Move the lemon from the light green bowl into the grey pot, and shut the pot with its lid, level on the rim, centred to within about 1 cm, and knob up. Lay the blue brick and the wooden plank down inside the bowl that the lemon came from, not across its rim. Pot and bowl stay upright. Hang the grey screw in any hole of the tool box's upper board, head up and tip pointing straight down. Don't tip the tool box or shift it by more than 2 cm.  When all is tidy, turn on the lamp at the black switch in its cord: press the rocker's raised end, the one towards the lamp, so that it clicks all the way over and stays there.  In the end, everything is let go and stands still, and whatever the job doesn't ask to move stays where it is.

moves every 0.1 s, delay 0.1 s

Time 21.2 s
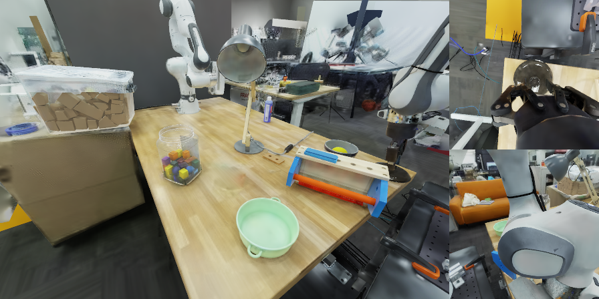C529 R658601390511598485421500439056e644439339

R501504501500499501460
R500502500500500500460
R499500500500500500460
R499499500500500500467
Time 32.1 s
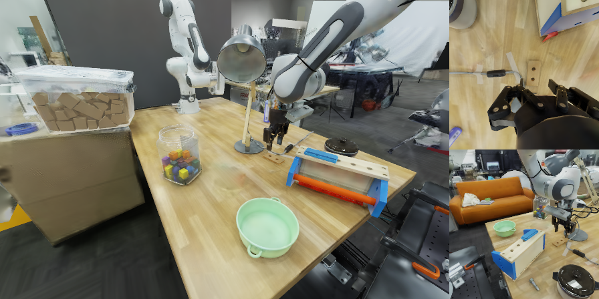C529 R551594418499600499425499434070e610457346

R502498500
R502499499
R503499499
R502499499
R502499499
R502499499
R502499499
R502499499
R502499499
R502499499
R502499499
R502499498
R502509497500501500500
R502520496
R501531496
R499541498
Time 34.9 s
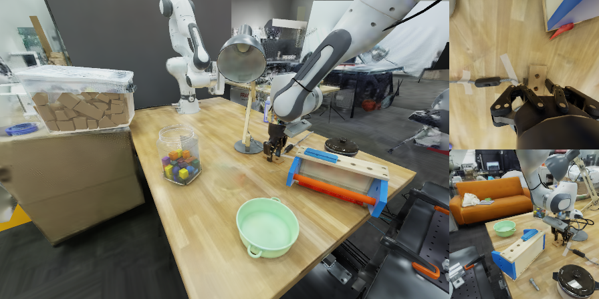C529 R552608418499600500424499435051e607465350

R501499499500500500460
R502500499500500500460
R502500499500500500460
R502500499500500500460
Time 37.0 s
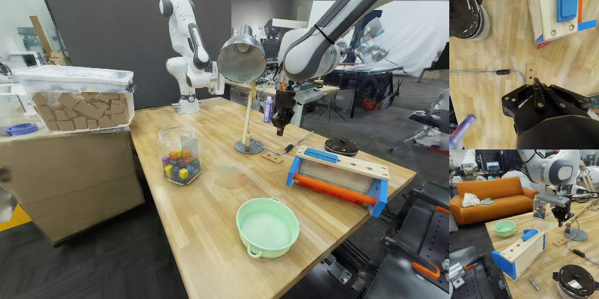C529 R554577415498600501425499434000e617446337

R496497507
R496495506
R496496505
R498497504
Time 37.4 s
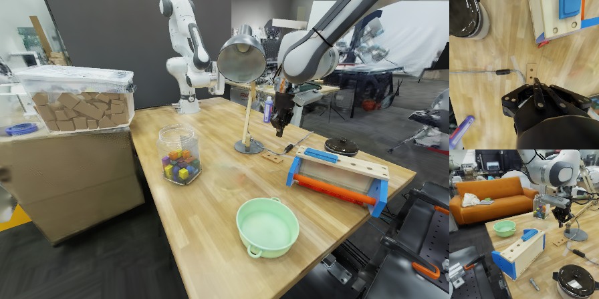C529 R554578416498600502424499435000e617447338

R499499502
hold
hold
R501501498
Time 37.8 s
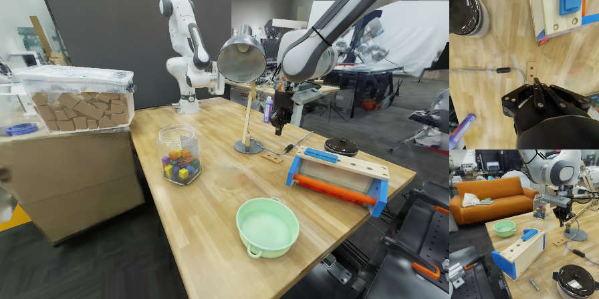C529 R553577417497600502424499435000e617447338

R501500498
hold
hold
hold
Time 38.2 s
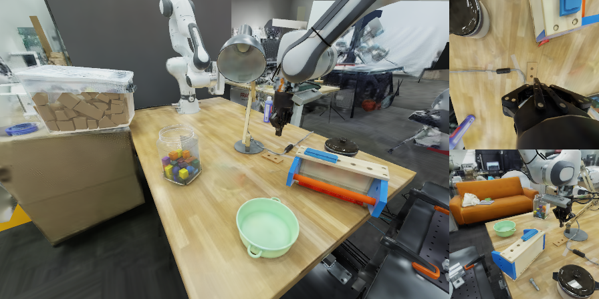C529 R553578417498600501424499435000e616447339

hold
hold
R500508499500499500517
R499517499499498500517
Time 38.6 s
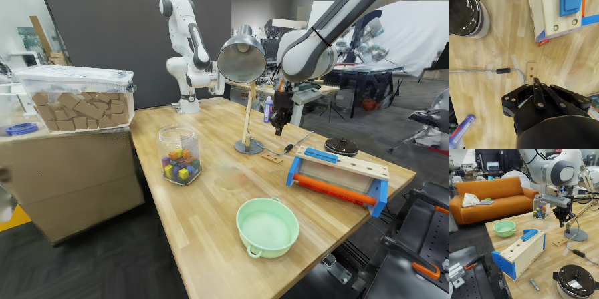C529 R553578417498600501424499435001e616448339

R499531499499498499540
R498542500499497499534
R497543502500497500540
R495541504501497501540
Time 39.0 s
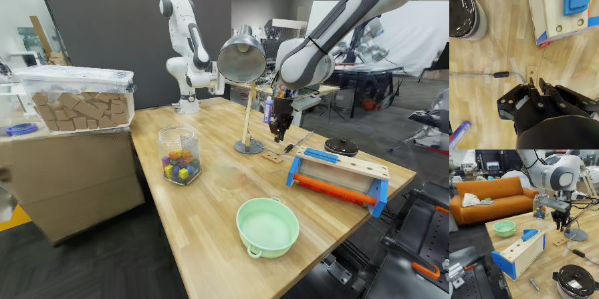C529 R554585415500600499424499434028e614450341

R495527505501497501530
R495515506502497502520
R495505507502498502511
R496500507502498502500
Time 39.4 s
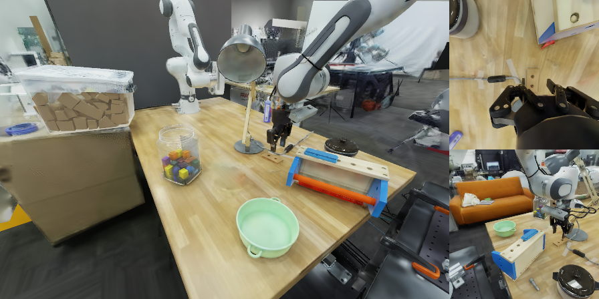C529 R554593414501600498425499434062e612455344

R496499506502498502500
R497500504502498502500
R498501503502498502500
R499502501
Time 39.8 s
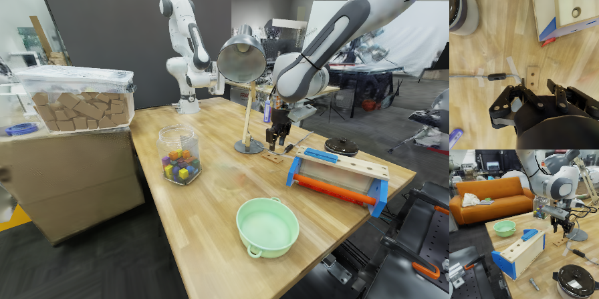C529 R553593416500600499425499434063e612455345

R501502500
R502502499
R502501498
R502500498
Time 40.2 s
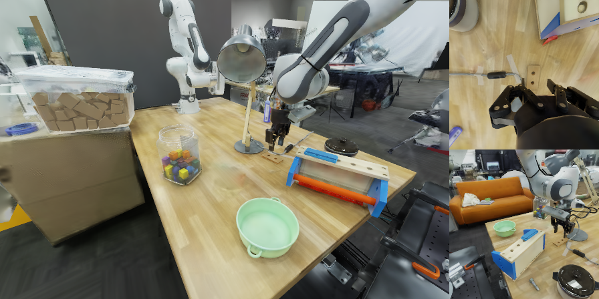C529 R553593416499600500426499433063e612456345

R501499498
R501499498
R501498499
R501498499
R500498499
R500498499
R500498499
R500498499
R500498499
R501498499
hold
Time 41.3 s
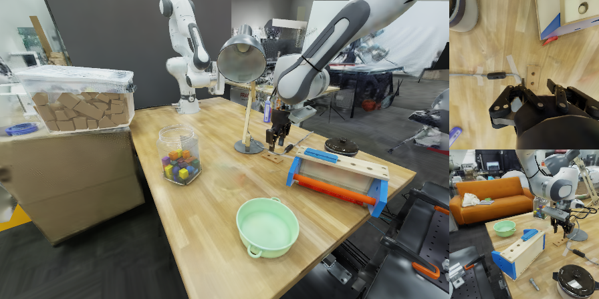C529 R553594416499600500426499433063e612455345

hold
hold
hold
hold
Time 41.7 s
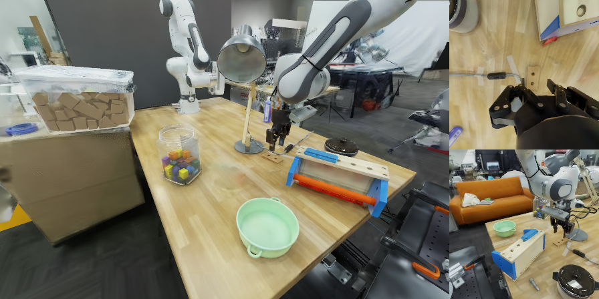C529 R553593416499600500426499433063e612455345

hold
R499511500
R499522500
R499533501
R498543502
R497543503
R496538504
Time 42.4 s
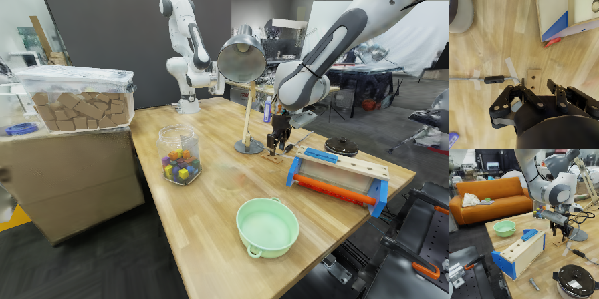C529 R554600415499600499426499433063e611458346

R494526506
R493516508
R492509509
R492506509
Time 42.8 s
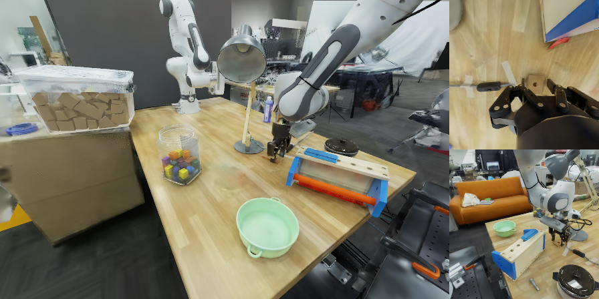C529 R555606414499600499426499433063e609461348

R493506508
R494506507
R495507506500500500460
R496506504500500500460
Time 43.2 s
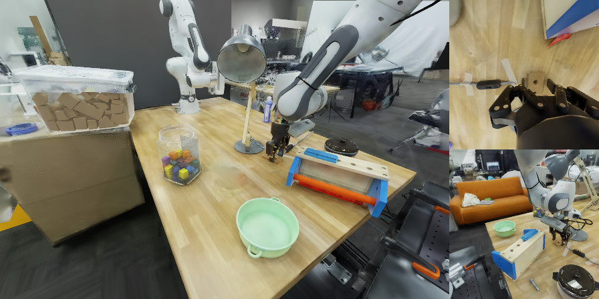C529 R554607415499600500426499433062e609462349

R498504502499499500460
R499501500499499499460
R500500499499499499460
R501500498499500499460
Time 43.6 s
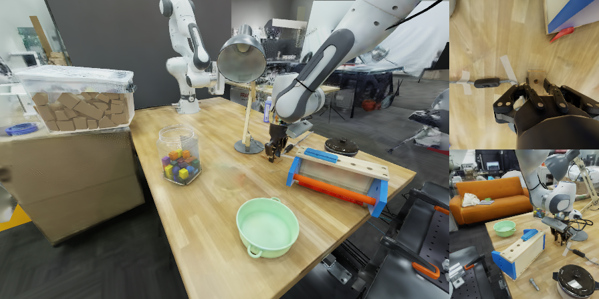C529 R553608416499600500426499433043e608464350

R502500497499500499460
R502500497
R502500497
R502500498
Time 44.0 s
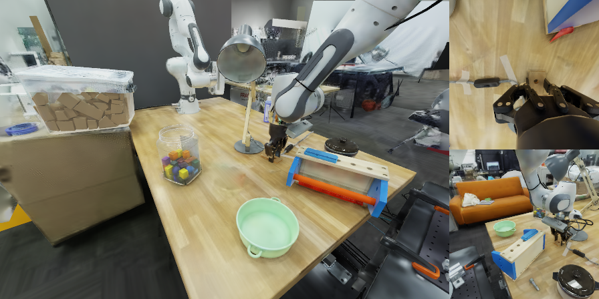C529 R553608416499600500426499433043e608464350

R502500498
R502488497
R502476497
R504454486500499500490
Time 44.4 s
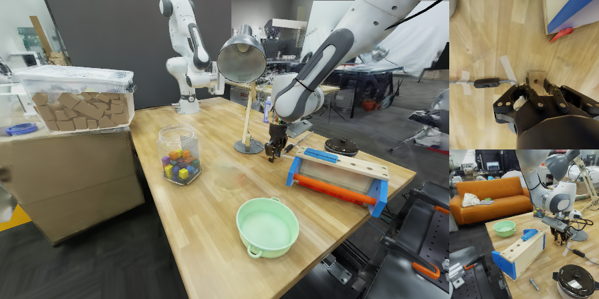C529 R553608416499600499426499433043e608463349

R506434477
R511419460501497501490
R516412446501497500490
R521411436501497500490
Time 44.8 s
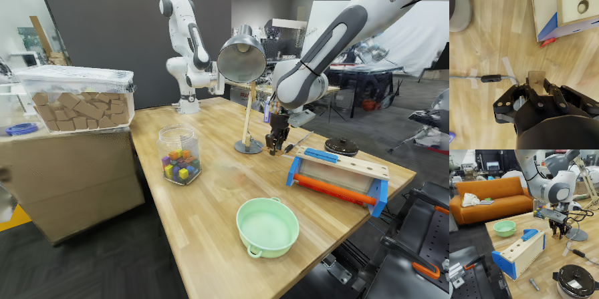C529 R552594412499600498427498431043e612455343

R523413432502497500490
R522421425502497500490
R519428421
R511443413502499500490
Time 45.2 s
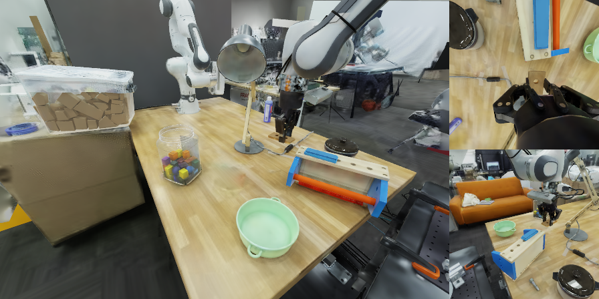C529 R554571395500600498431498427043e622438327

R505456408502499501490
R496474405502499501490
R490488405502499502490
R482505410
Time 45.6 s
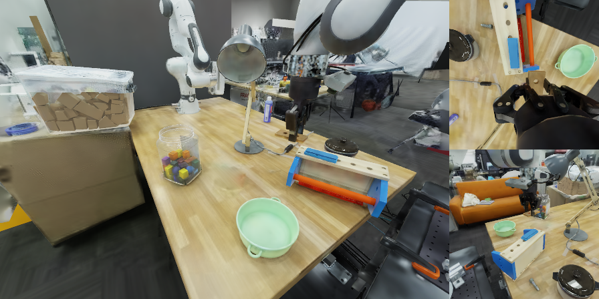C529 R552560369501600498435500424043e631430311

R476517416501500503490
R467532428501501503490
R462543437501501504490
R456554446501500504490
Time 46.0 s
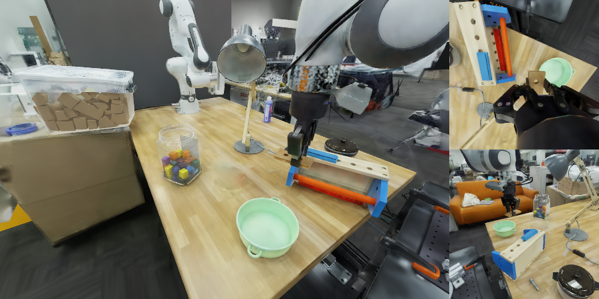C529 R545564343502600499438500421043e630430306

R453562452501500503490
R456566462
R458568470500501503490
R468567483500502503490
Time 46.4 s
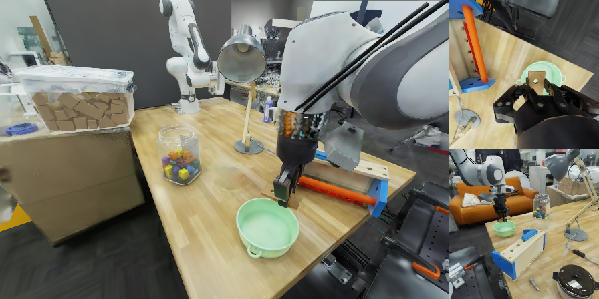C529 R535581327502600499440500420043e616436311

R477565495500502503490
R484550502501502503490
R488534505501503503490
R489520505502503503490
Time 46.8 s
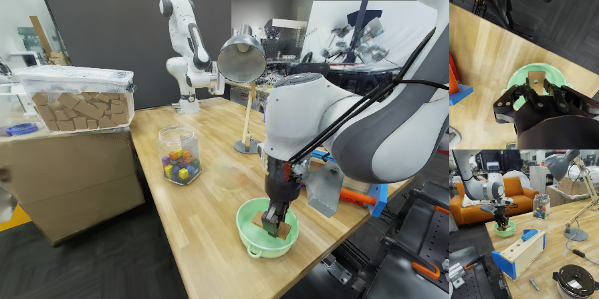C529 R530600323502600498441500419043e602445316

R489511504502502503490
R490507503502502504490
R491505503502502504490
R492505503502502504490
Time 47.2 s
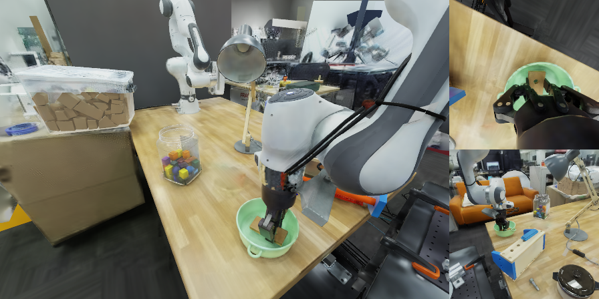C529 R529604323502600498441500419043e598449318

R493505503502502503490
R493503503502502503490
R493501502502503503490
R493500503502503504490
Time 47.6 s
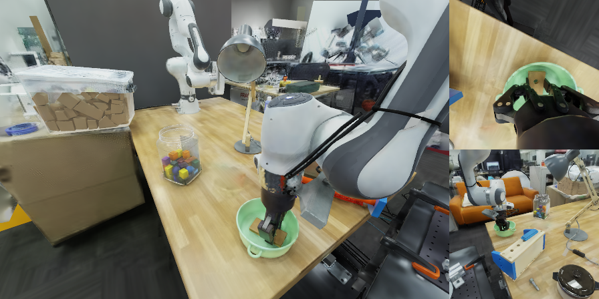C529 R529606323503600498441500419043e597450318

R493499503502502504490
R494498503502502504490
R494498503501502503490
R496498501501502502490
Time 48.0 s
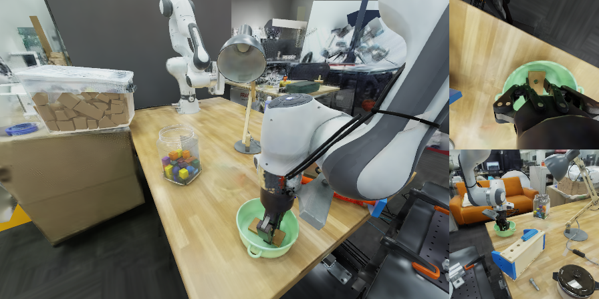C529 R528606324501600499440500420043e597451318

R498499500
hold
hold
hold
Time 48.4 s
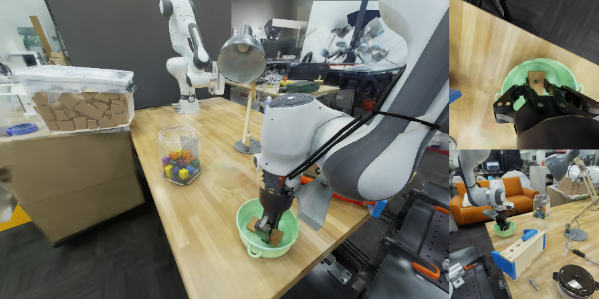C529 R527606324500600499439499421043e597451317

hold
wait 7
R501499500500500500514
R501499501500500500514
R500499501500500501514
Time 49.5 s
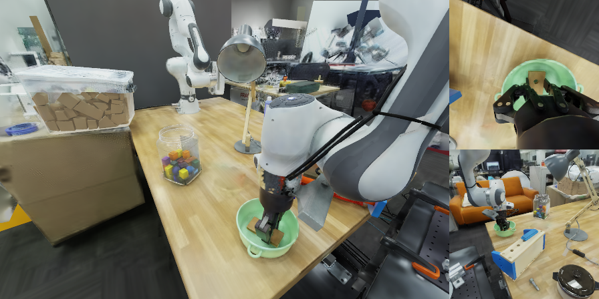C529 R528606324500600499439499421045e597451317

R500499501500500501509
hold
hold
hold
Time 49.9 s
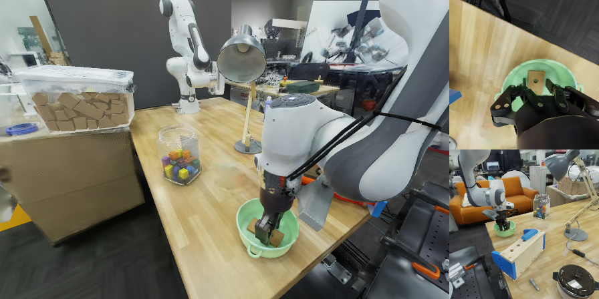C529 R528606324499600499439499421057e597451317

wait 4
R501488499
R501478499
R503460501
R506446502
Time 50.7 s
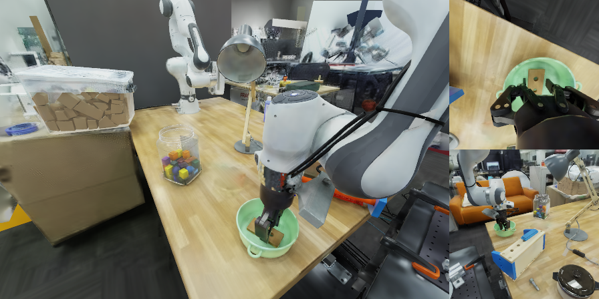C529 R527604325498600500439499421057e599449317

R518442512
R530444521499499497500
R545453533498499497500
R555461542498499497500
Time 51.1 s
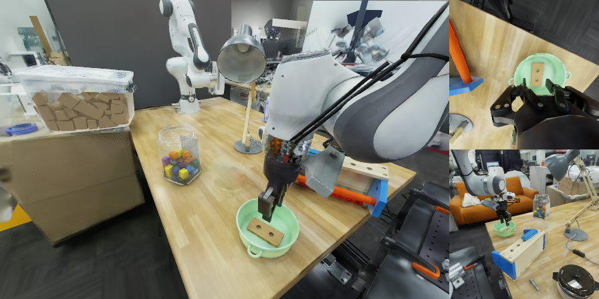C529 R530589330497600501438499421057e610440315

R561467546498499498500
R562469547498499498500
R561469546498498498500
R559468545498498499500
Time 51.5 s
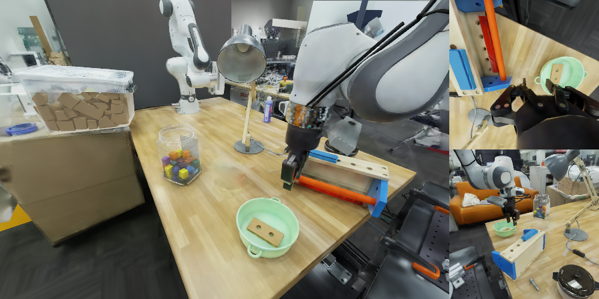C529 R546579346498600502438500421057e623433313

R557467546497498499500
R556467546497499499500
R552468544497499500500
R547470541497498500500
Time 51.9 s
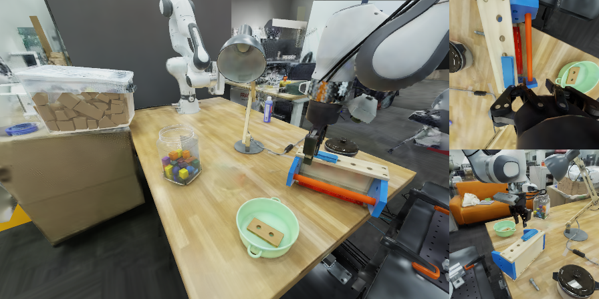C529 R564571363500600502438501421057e634429309

R537475531497498500500
R528480523497498501500
R514487510497498501500
R505493501497498501500
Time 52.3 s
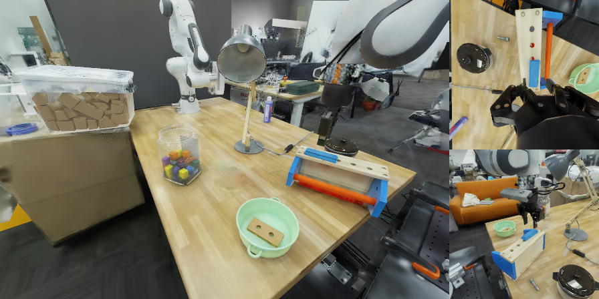C529 R577564375500600503438502421057e640427306

R498496495496499501500
R496497493496499501500
R496497494496499501500
R496497494496499501500
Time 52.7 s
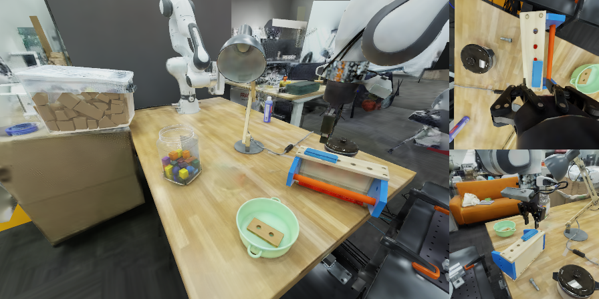C529 R579563376500600502438502421057e641427305

R495497496497499501500
R495497498
R495498499
R496499500
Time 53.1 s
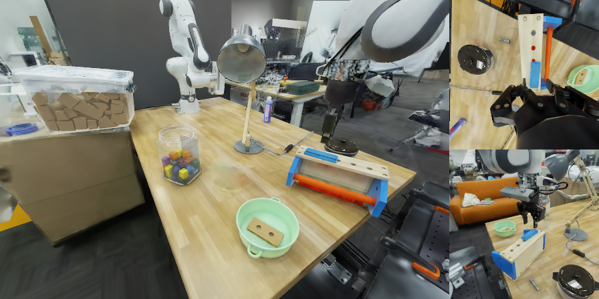C529 R578563375499600500439499421057e641427304

R497500501
R498501501
hold
R500502501
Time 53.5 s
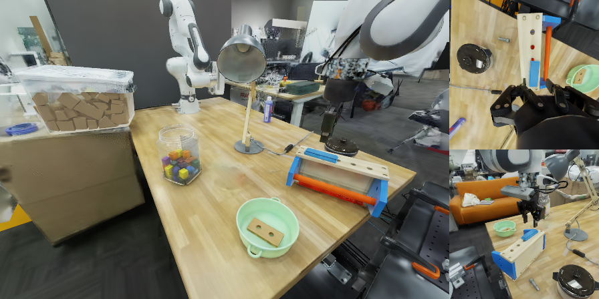C529 R578562375499600499439499421057e641427304

R500502500
R500502500
R500502500
R500502500
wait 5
R498510500
R498520498
R498531497
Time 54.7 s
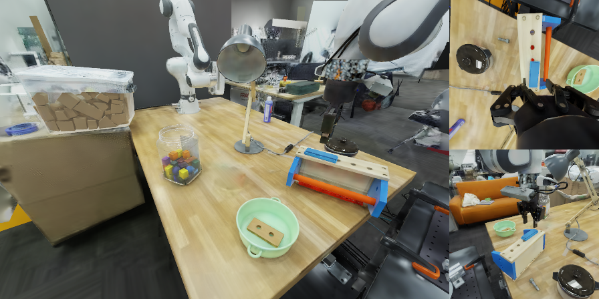C529 R578563374499600499439498421057e640427306

R498539498501499500500
R499537498
R500533499
R501521500
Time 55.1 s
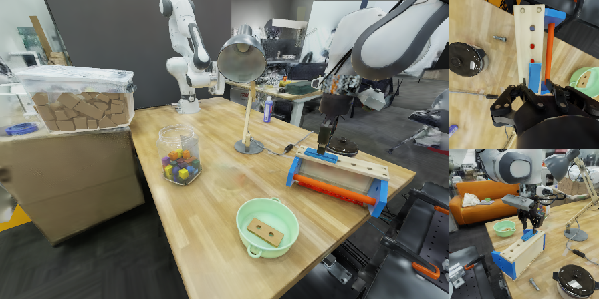C529 R577573374499600497440498420057e636429311

R501511501
R501504502
R501500502503500500500
R501499502503500500500
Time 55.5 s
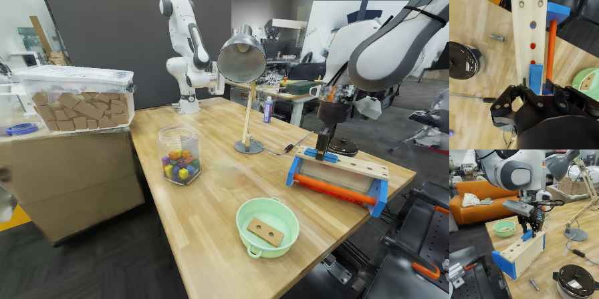C529 R577577373500600497440497420057e634430315

hold
R502500500502501500460
R502500499501501500460
R502500498501500500460
